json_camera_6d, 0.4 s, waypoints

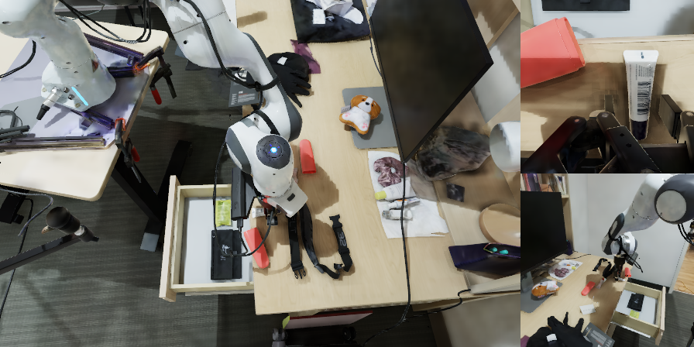R 28 109 958, 0 45 89, -4 -89 45, 46. Camera 919, 0 -45 -89
{"arm": {"position": [0.028, 0.109, 0.958], "rotation": [-0.999, 0.038, -0.024, -0.045, -0.894, 0.446], "gripper": 0.046}}

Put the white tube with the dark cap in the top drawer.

{"arm": {"position": [0.028, 0.109, 0.958], "rotation": [-0.998, 0.053, -0.027, -0.059, -0.894, 0.445], "gripper": 0.002}}
